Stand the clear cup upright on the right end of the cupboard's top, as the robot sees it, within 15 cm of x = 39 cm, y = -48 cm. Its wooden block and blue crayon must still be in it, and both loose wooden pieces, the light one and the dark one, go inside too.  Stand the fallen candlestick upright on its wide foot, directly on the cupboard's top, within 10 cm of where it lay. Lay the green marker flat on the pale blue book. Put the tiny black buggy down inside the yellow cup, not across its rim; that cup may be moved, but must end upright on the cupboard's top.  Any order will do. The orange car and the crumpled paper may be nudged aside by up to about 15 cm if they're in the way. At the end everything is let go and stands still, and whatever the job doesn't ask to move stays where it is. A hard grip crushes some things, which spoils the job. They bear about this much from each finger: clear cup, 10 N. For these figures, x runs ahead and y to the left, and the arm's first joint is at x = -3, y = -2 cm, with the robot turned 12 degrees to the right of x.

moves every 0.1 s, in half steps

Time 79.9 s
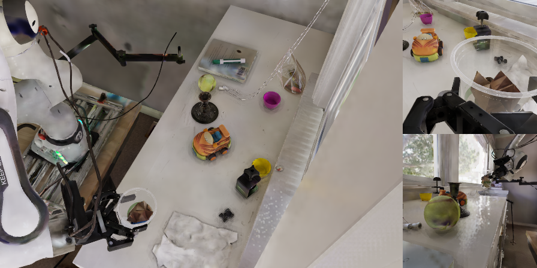C558 R463720330585534540543500410082e383634402

R484516411498528501500
R480522399498532501500
R487520416500526500500
R486530417500526500500
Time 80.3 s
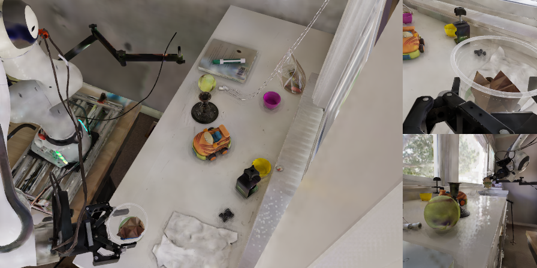C558 R459721320589533530532500405082e383634400

R485542413500526500500
R482552405498528501500
R485568420498524501500
R492578437496518501500
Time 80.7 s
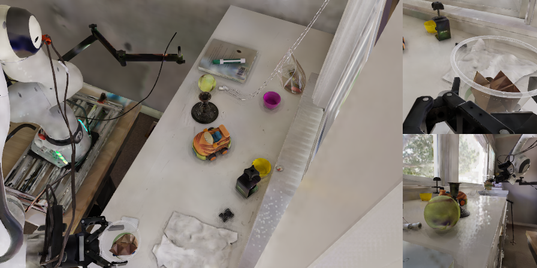C558 R455726311592533520520502402082e385635396

R501566456494512502500
R506564467493508500500
R505556472493506500500
R506544474493504500500
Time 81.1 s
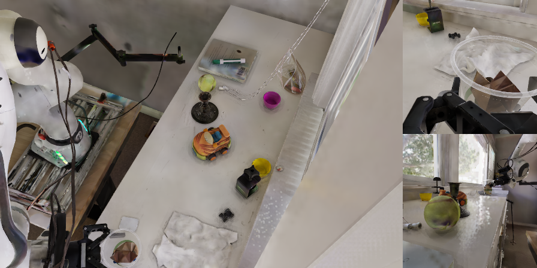C558 R455734309593533518518503402082e389637391

R502542479493504500500
R501538480493504500500
R499536481492504499500
R500532483492504499500
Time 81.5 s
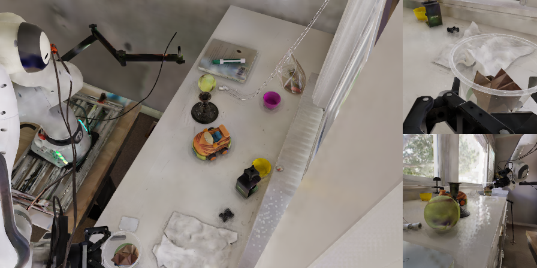C558 R454738308592534517518502402082e390638389

R498532484493502497500
R498532487494502499500
R498532490494502499500
R499526488493502497500
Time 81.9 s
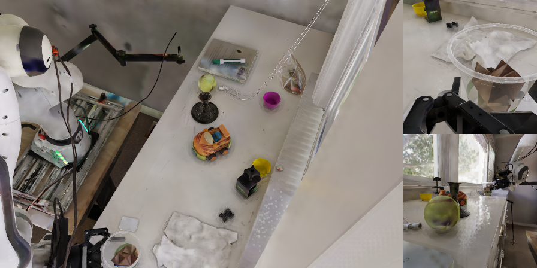C558 R454740308592535517518502402082e391639388

R500522490495502496500
R502518489495502496500
R502516489495502496505
R502514489495502496505
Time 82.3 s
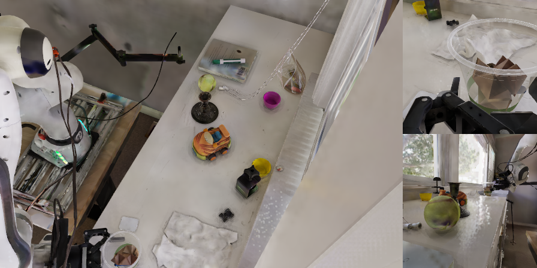C558 R453742308592535517518502402086e392639387

R504512488495502496500
R504512488493502497500
R504512488493502497500
R503512490
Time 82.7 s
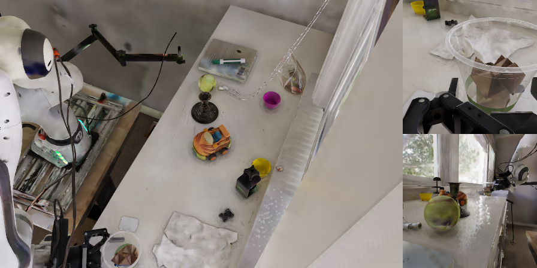C558 R453742308593534516517500401087e392640387

R503510493
R502506496
R502500496
hold
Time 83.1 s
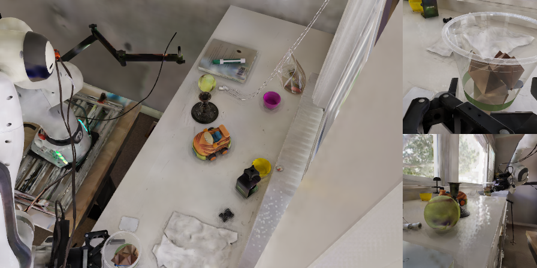C558 R453743307593534515517499401087e393640386

hold
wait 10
R477498502
R452496502
R421468502500498507500
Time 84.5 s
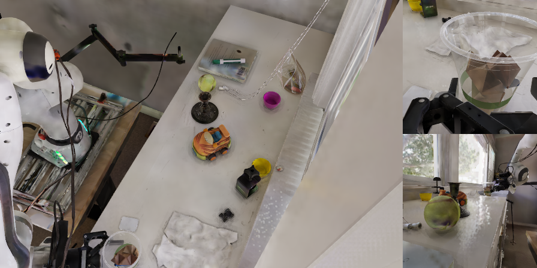C558 R451743306593535515517499401087e392640386

R397442504499494513500
R423392508496490525500
R457352508494486533500
R502342516490482541461
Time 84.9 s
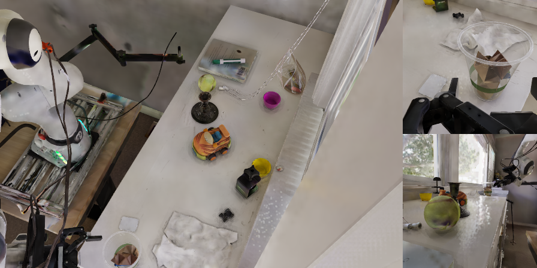C558 R441731307587545520523500403086e385636394

R531350520486482549461
R554392528484482550465
R569430532484484550475
R553468524488488538486
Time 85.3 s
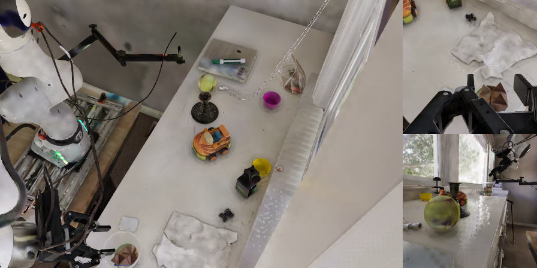C558 R449712311572565524533499406051e378633407

R557498521488490535495
R558518520489490532500
R566526524488490535500
R574530526487490534500
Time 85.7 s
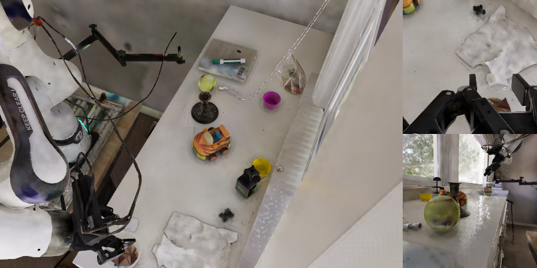C558 R459713316559577525539499408048e379632408

R577534526486490532500
R575540523486490529500
R555536512489492522500
R556538510489492522500
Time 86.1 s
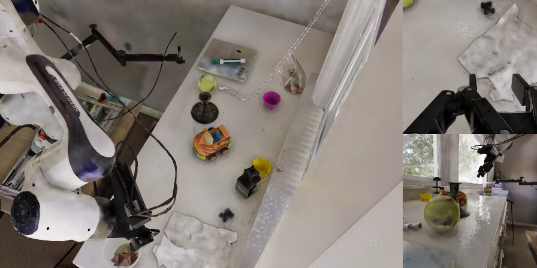C558 R471718322547585523545499411048e383632409

R559540507487492524500
R570542512487492526500
R560536509489494522500
R564538511489492522500
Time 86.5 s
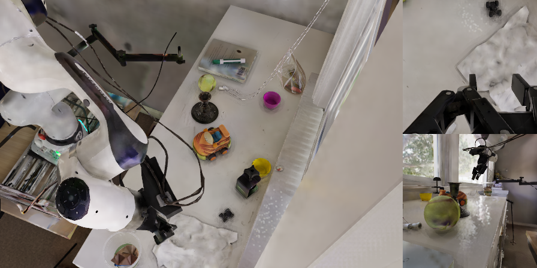C558 R481723326537590520549500413048e388633407

R566540510487492524500
R574542511486492525500
R563536507488494521500
R566538507486492522500
